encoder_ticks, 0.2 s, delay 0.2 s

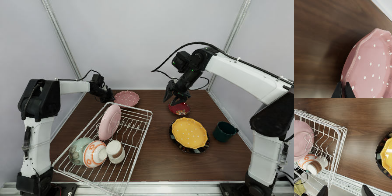R joints 36 114 122 -83 -23 40, 304 -101 238, -2 46 -89, -4 -89 -46, 43. L joints -10 128 97 -25 18 -37, 542 258 57, 48 -40 -78, 22 -81 54, 4. Camera -87 6 582, 77 0 -63, 0 -100 0
2454,3340,3441,1104,1785,2509,43,1939,3507,3155,1769,2252,1632,4

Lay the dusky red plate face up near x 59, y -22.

2454,3341,3438,1115,1786,2509,44,1956,3514,3168,1816,2231,1616,0
